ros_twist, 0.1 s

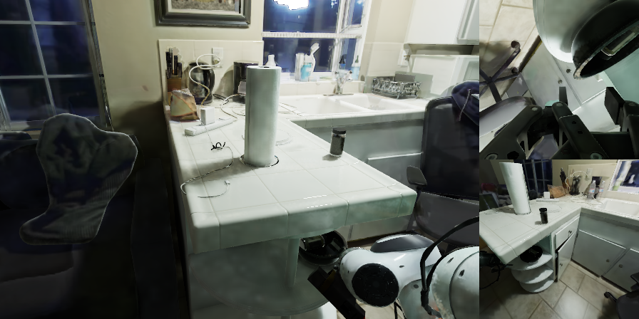R 450 -106 106, 31 -79 -53, 87 1 49, 44. Camera 307 582 660, 57 -73 -38, -79 -62 1

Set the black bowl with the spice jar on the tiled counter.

twist: {linear: {x: 0.000, y: 0.000, z: 0.000}, angular: {x: 0.00, y: 0.00, z: 0.00}}
gripper: {position: 0.044}
